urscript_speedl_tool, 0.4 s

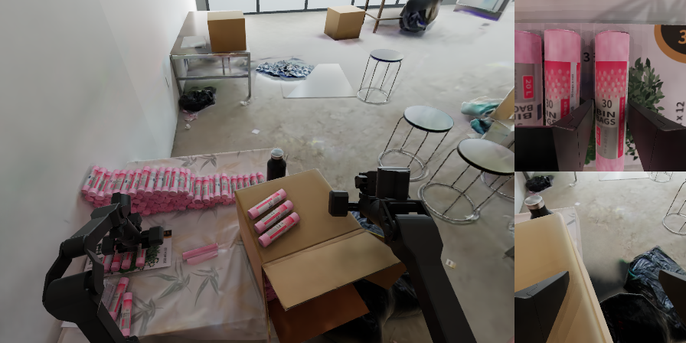R 265 523 418, 2 60 80, 100 1 -3, 86. L -420 789 411, -3 99 12, 98 0 21, 29. Camera 819, -1 71 71, 100 1 0

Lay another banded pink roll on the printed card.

speedl(in_tool([0.000, 0.000, 0.000, 0.00, 0.00, 0.00]), a=5) # right
rq_move(0) # right
speedl(in_tool([0.002, -0.001, -0.012, 0.00, 0.00, -0.01]), a=5) # left
rq_move(160) # left
